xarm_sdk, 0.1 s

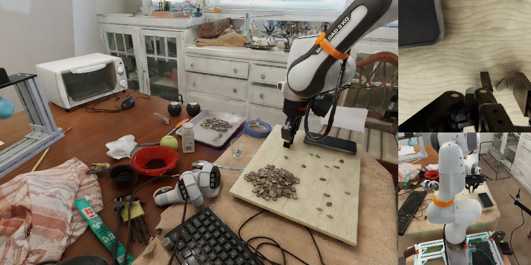R 479 -211 54, -3 -1 -100, 11 99 -1, 27. Camera 382 535 501, 46 -73 -51, -85 -53 0
arm.set_servo_cartesian([479.2, -210.8, 54.0, -179.5, -1.8, 173.8])
arm.set_gripper_position(256)

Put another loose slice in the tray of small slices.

arm.set_servo_cartesian([481.6, -209.8, 53.0, -179.9, -0.1, 174.8])
arm.set_gripper_position(254)
